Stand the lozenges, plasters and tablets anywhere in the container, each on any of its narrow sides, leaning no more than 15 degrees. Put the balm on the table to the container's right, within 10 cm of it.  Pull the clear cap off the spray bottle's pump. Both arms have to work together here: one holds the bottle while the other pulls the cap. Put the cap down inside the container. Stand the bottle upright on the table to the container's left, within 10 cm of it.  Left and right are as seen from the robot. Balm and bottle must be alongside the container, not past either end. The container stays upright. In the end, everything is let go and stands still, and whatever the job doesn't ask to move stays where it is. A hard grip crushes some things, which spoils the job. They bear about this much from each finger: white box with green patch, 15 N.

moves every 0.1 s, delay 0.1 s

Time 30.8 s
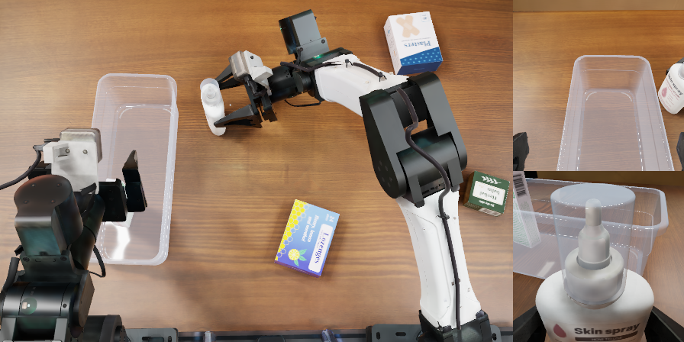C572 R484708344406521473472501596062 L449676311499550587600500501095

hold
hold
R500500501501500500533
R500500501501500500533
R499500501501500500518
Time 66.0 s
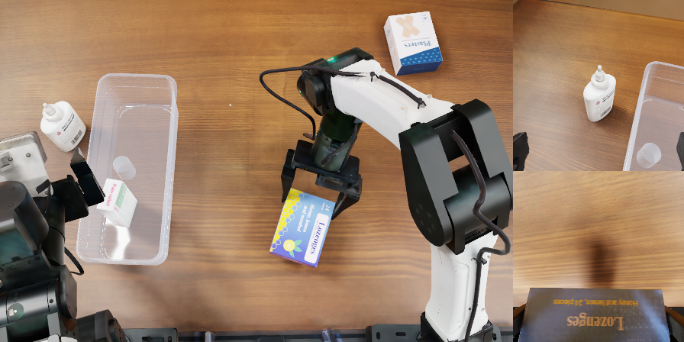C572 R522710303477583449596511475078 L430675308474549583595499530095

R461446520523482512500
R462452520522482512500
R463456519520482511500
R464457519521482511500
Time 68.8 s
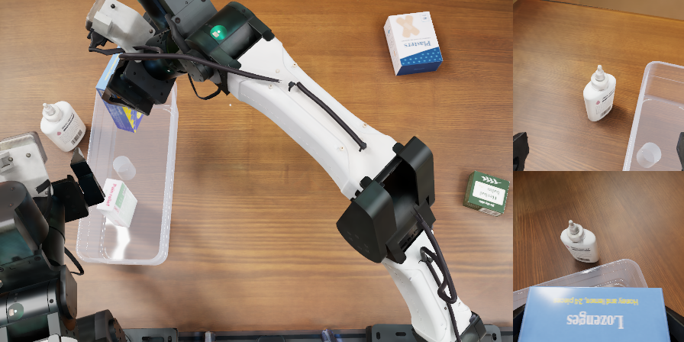C572 R453670338429569513528511595078 L430675308474549583595499530095

R487504497507489503500
R487502498507491503500
R488501497506491503500
R488502497506491503500
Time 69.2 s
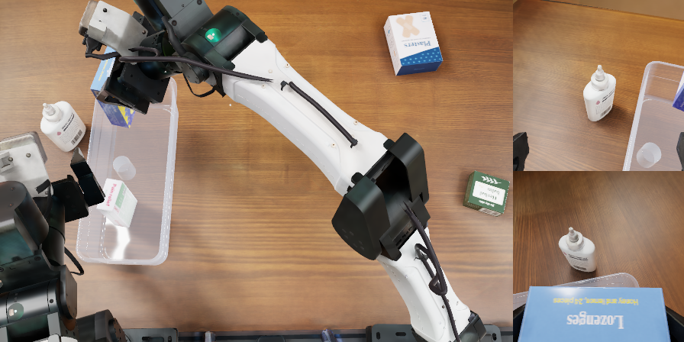C572 R450672340426566512520505598078 L430675308474549583595499530095

R488503497505492503500
R491501497504493502500
R494500495503495501500
R495498495502496501500
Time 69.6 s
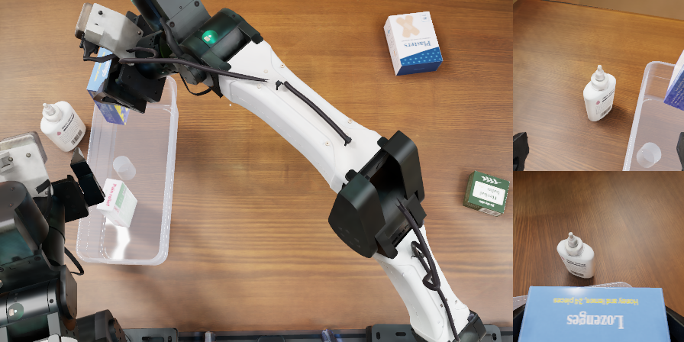C572 R448673340424564511517502599079 L430675308474549583595499530095

R495496495502496501500
R495497495502496501500
R495496495502496501500
R496496496501497501500
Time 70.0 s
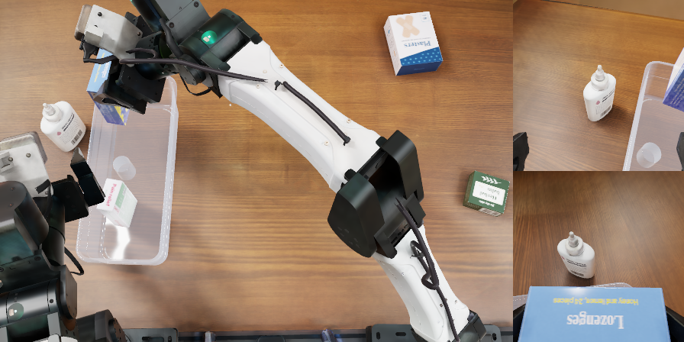C572 R448673340424564511515501599079 L430675308474549583595499530095

R497496497
R498495499
R499494500
R499495501
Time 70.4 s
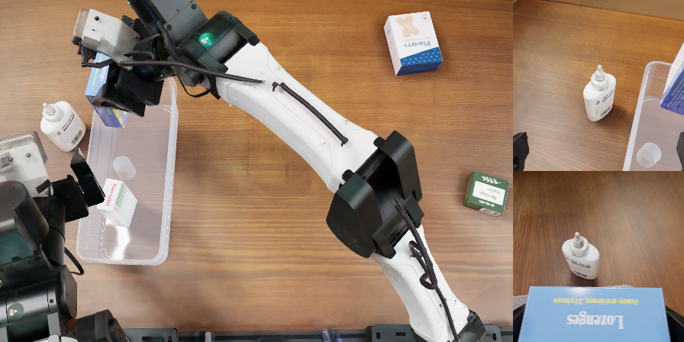C572 R447674339424564509513501599079 L430675308474549583595499530095

R500496500
hold
hold
hold
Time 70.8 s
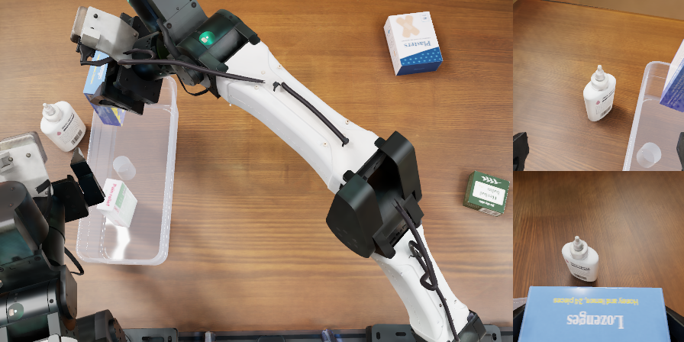C572 R447672339423563509513501599079 L430675308474549583595499530095

R499509499
R498518498500499500500
R499533497
R502543496
R504544496
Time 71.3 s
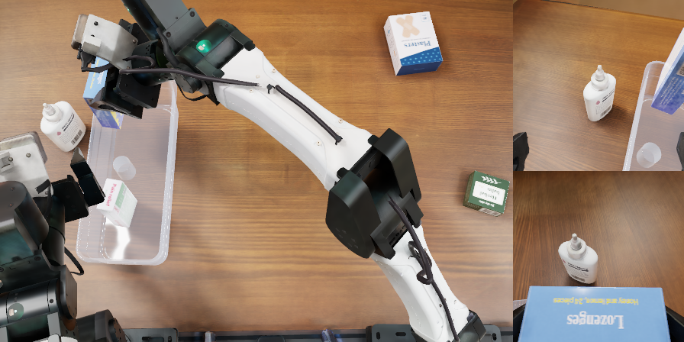C572 R445679339423563509512500599079 L430675308474549583595499530095

R504538496
R504525496
R504522496
R503521498
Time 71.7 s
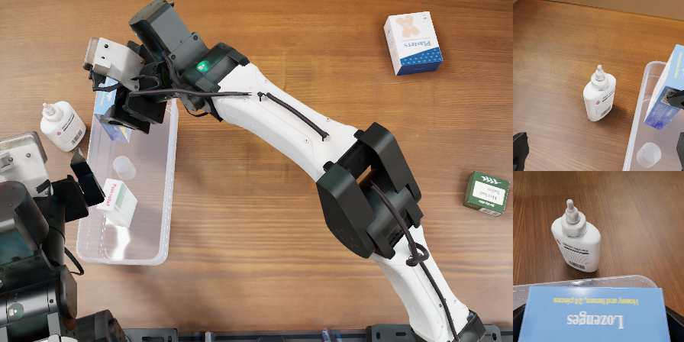C572 R445690339423563509512500599079 L430675308474549583595499530095

R503524497
R504523497
R504524497
R504525496
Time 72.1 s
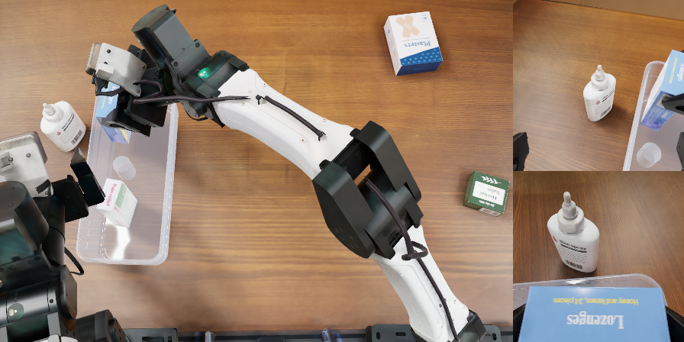C572 R445693339422562510512499599079 L430675308474549583595499530095

R504525496
R504525496498500498500
R504524496
R505524497498500498500
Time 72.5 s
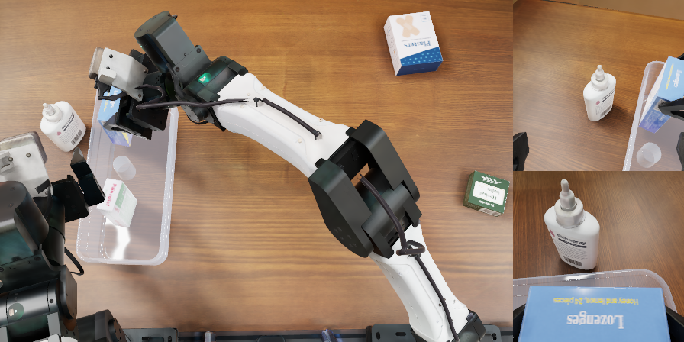C572 R445696339422562510512499599079 L430675308474549583595499530095

R505521496498500497500
R505518496498500497500
R504516497
R504515497
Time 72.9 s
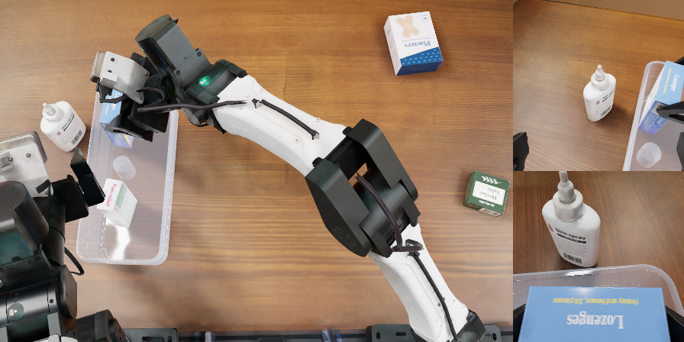C572 R445698339422562510512499599079 L430675308474549583595499530095

R504515497
R504513497
R503508498
R501503500
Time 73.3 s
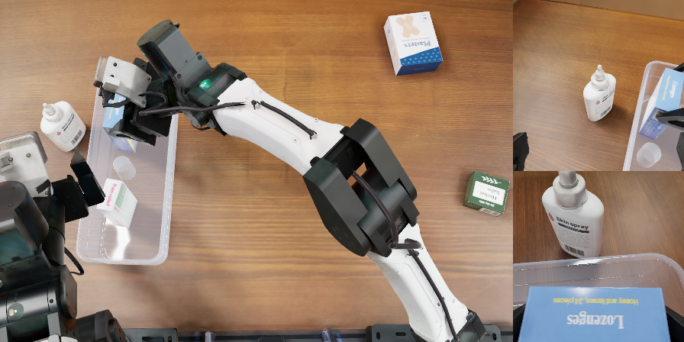C572 R446701338423563509511500599079 L430675308474549583595499530095

R502503500
R502503500
R502503500
R501503500
R502503500
R502503500
R501503500500501500514
R501502500500501499509
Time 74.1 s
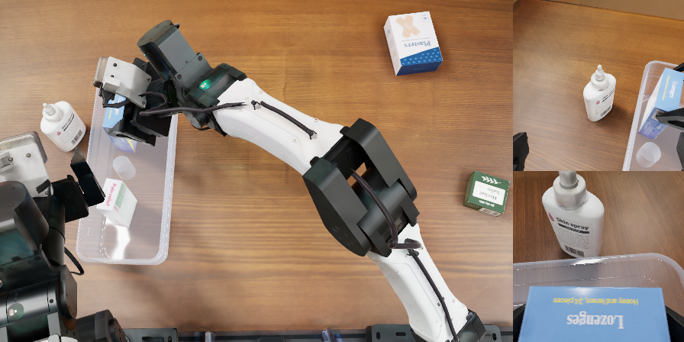C572 R446702338423563508511500599084 L430675308474549583595499530095

hold
R499494503
R498493503
R498494502
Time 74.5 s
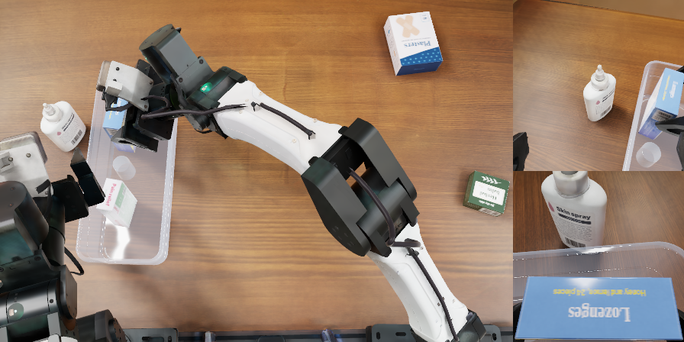C572 R447704338424564508512501599088 L430675308474549583595499530095

R498493502
R496468504503500504500
R494443506506500508500
R500425508507501508500
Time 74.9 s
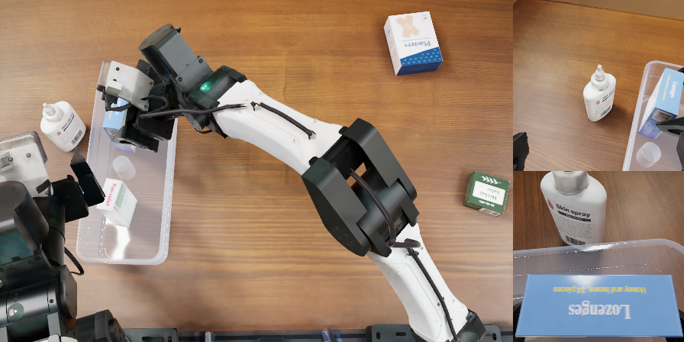C572 R447703338424565508512501599088 L430675308474549583595499530095

R509413507506502507500
R508422508507502508500
R517443511507504507500
R532471511503506504500
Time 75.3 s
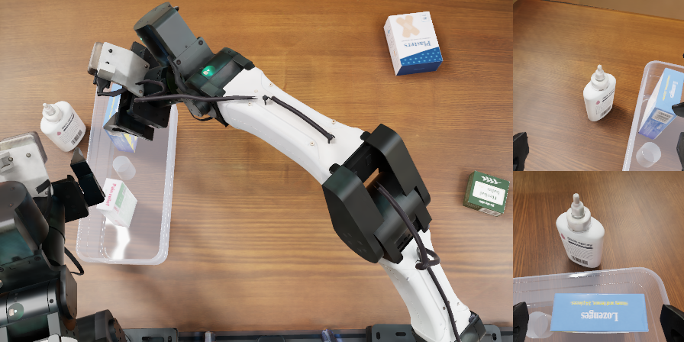C572 R447688337423563510512499599088 L430675308474549583595499530095

R545491513500509501500
R541496513499508500500
R541491513500509501500
R542485513502510502500
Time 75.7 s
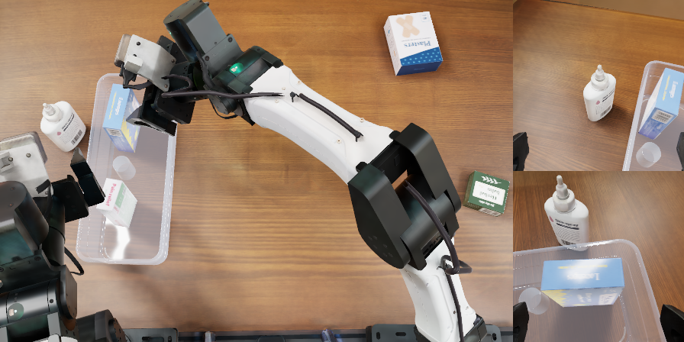C572 R458688340424564514518500598088 L430675308474549583595499530095

R548483515502512503500
R540482515502510503500
R541485515502511502500
R542488514501512502500
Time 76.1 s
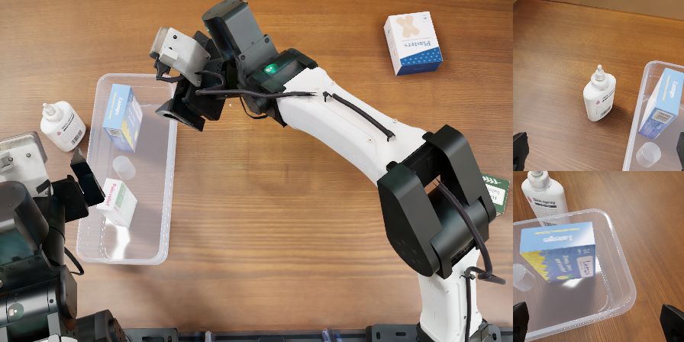C572 R471688344426564522528500596088 L430675308474549583595499530095

R548490515501514502500
R540488514501513502500
R540488514501513502500
R541489514501514502500
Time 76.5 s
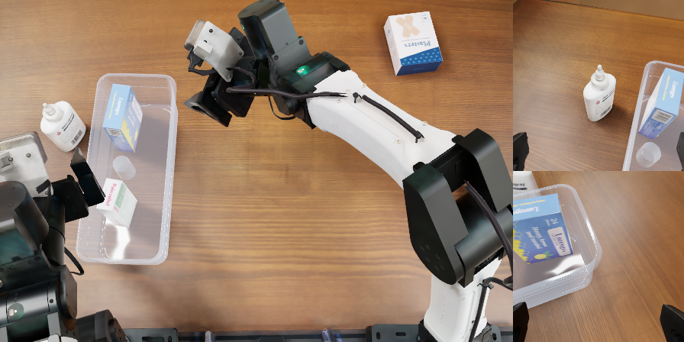C572 R481689347429564529538500592088 L430675308474549583595499530095

R548490516501517502500
R540490514501514502500
R540490513501515502507
R542491514501516502507
